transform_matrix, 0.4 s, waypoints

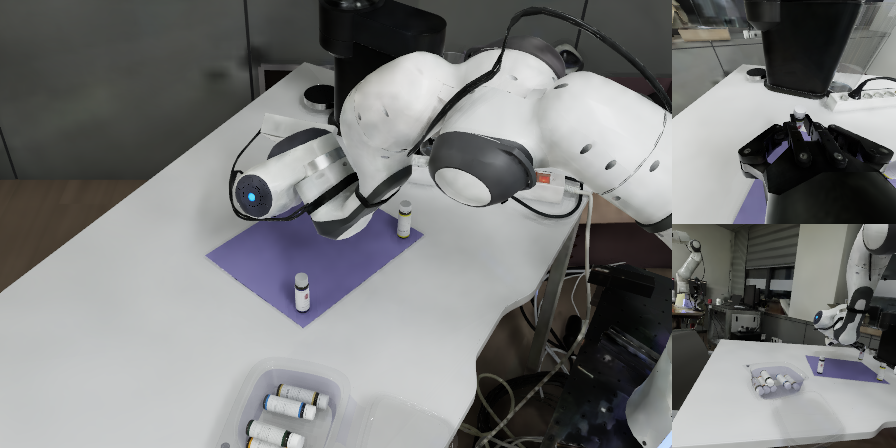R 718 -267 90, 13 -89 -43, -99 -14 1, 21. Camera 112 762 962, 38 -66 -65, -87 -50 0
matrix: 0.070 -0.990 0.126 0.718 -0.424 -0.144 -0.894 -0.267 0.903 0.009 -0.430 0.090; gripper: 0.021

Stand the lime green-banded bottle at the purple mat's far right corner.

matrix: 0.075 -0.984 0.163 0.731 -0.405 -0.180 -0.896 -0.269 0.911 0.002 -0.412 0.076; gripper: 0.000
